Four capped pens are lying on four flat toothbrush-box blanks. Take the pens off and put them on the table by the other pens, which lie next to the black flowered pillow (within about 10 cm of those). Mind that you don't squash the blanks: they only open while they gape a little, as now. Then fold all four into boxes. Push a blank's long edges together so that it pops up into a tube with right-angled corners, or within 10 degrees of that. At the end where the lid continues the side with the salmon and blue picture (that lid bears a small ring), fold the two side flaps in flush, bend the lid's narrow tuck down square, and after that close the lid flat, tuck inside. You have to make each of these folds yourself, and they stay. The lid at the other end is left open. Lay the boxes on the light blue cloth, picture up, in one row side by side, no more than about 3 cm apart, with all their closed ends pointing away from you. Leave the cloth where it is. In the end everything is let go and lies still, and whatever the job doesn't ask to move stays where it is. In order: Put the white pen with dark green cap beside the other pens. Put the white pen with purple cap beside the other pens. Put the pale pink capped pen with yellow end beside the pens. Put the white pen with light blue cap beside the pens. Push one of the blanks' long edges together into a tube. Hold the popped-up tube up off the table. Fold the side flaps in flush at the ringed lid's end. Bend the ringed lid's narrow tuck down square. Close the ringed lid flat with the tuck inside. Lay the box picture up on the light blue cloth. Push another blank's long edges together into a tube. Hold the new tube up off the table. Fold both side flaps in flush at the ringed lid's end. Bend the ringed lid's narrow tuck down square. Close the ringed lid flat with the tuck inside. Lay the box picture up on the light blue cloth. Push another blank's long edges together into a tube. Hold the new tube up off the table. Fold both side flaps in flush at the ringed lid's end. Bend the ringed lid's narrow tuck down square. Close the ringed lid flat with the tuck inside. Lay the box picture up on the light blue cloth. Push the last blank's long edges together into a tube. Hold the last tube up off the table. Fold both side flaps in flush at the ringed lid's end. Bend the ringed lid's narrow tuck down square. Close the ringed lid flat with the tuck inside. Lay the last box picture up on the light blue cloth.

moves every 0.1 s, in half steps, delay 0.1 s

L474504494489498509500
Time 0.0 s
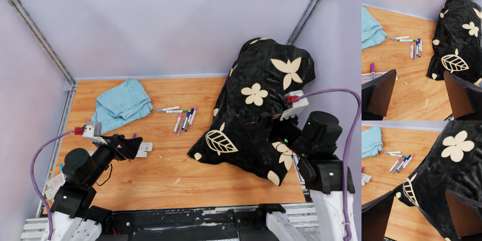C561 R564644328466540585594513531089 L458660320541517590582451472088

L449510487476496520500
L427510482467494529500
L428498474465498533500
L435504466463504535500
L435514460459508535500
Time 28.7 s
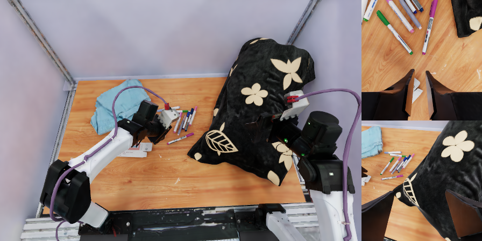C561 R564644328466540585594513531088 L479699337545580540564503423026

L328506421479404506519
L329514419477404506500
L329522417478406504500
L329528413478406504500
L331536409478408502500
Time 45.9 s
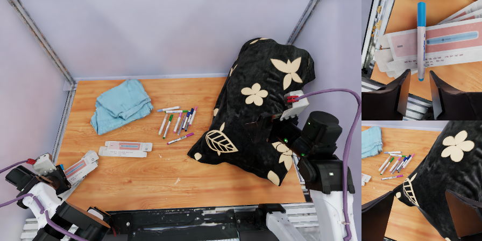C561 R564644328466540585594513531088 L382715288477588541587500549036

L500506504502502500489
L500500504502502500492
L500498504
hold
hold
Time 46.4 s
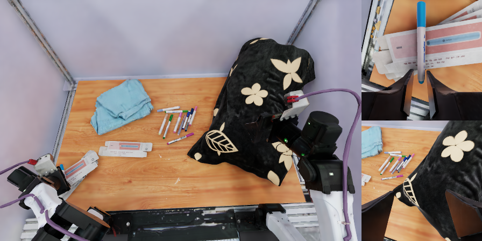C561 R564644328466540585594513531088 L382716288476588542587500549025

L502496502502500500481
L502494500500500500481
L500494500500500500488
L500494500500500500495
L500486500500500500495
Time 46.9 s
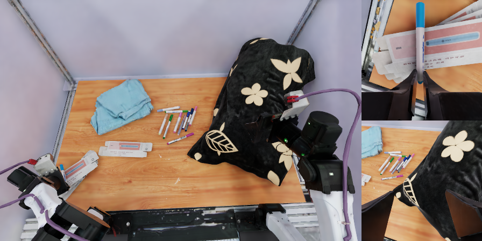C561 R564644328466540585594513531088 L382716288477587542587500549012

L500480500500500500495
L500462500
L500444500
L498428502
L498422502
L502444498
L506466497
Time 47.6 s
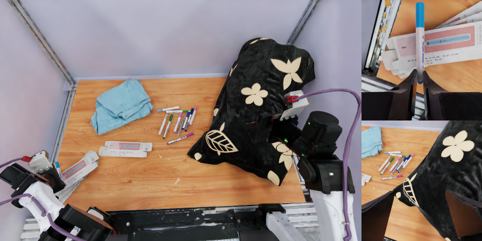C561 R564644328466540585594513531088 L381708289476587543587500548012

L508482495
L506484497
L502482498
L500480500
L498480502
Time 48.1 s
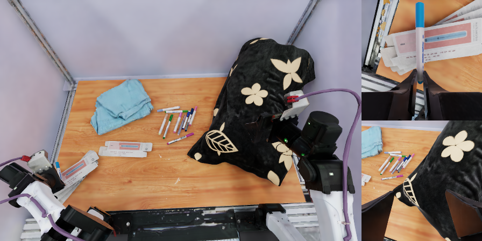C561 R564644328466540585594513531088 L383707288478588542587499548012

L496484502
L498492500
hold
hold
hold
